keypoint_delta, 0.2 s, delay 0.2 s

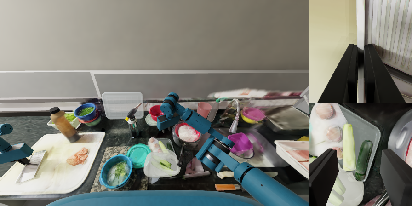R 90 572 483, -2 99 16, 90 -5 43, 38. L -833 727 335, 1 100 1, 94 -1 35, 5. Base. Camera 763, 1 58 81, 100 -1 0

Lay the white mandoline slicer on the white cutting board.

R500500500504500502496500498 L500500500535501512462501485 B500500500
